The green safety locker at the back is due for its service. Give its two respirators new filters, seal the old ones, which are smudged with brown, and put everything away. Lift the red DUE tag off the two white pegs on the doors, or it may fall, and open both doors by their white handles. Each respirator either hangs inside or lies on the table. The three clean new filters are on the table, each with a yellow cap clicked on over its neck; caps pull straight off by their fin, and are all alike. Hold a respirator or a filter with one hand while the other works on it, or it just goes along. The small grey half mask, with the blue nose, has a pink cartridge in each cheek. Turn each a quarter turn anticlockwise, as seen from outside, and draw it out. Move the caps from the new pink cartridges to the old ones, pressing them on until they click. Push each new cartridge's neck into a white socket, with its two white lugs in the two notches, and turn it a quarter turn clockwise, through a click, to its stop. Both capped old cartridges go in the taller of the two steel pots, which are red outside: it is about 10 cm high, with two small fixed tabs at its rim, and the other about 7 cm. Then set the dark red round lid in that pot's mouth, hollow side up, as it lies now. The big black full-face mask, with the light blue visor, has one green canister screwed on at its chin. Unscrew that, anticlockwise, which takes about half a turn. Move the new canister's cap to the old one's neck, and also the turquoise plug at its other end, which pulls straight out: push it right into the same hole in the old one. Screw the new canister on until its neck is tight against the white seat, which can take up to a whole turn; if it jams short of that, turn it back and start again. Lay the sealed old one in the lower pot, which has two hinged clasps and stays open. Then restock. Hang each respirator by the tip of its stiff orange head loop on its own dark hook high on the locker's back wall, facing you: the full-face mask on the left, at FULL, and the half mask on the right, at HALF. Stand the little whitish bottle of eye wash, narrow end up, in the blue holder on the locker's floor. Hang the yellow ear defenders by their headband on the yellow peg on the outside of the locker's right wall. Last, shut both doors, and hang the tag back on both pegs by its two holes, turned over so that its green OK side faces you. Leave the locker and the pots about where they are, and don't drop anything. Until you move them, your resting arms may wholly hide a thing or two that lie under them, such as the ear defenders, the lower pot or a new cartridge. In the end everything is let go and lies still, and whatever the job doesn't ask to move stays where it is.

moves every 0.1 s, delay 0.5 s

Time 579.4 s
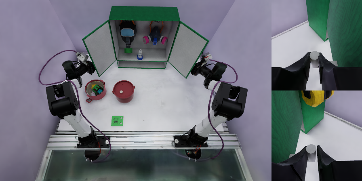C561 R594674400439509579579498561017 L433672405562508578579501438016

R493500491500505500500 L508500491500498500500
R488500486501507500500 L512500487
R482501481501507500500 L517500484500497500500
R478500480501506500500 L518500484500496500500
R473501479501505500500 L523500483500496500500
R469501478501503500500 L526500483500496500500
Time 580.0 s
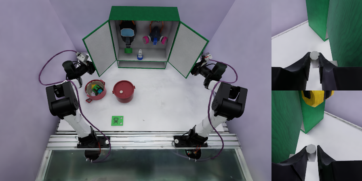C561 R594674400440509580580498560017 L433672405562508578578501438016

R463501479501502500500 L530500484501495499500
R460501480501502501500 L533500486501495499500
R457501483 L535500489501495499500
R455501486501502501500 L536500491501494499500
